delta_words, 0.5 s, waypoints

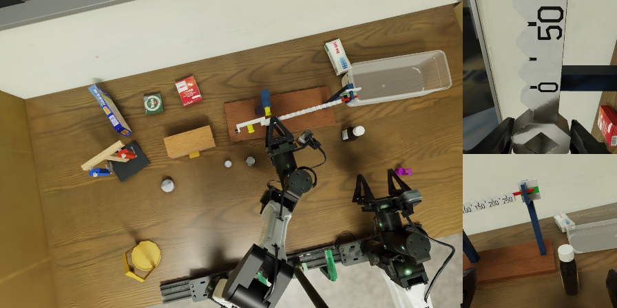R 397 739 2, -18 8 98, 96 23 16, 95. L 109 728 152, -28 -1 96, -1 100 0, 36. Camera 935, -1 100 9, 100 1 0

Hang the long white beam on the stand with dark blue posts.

R right 0 L left 4 down 2 away 1 ccw 1 close 36
